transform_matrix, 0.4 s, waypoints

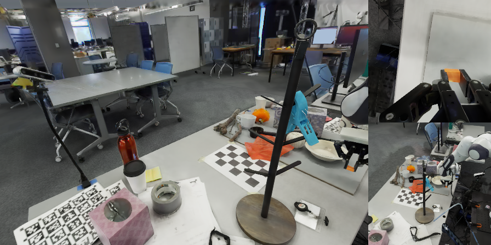R 472 -317 56, -1 1 -100, 99 12 -1, 21. Camera 445 470 541, 71 -56 -44, -64 -76 -7
matrix: -0.117 0.993 -0.015 0.472 0.993 0.117 0.009 -0.317 0.011 -0.014 -1.000 0.056; gripper: 0.021

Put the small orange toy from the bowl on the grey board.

matrix: -0.075 0.997 -0.004 0.474 0.997 0.075 -0.001 -0.322 0.000 -0.004 -1.000 0.024; gripper: 0.000
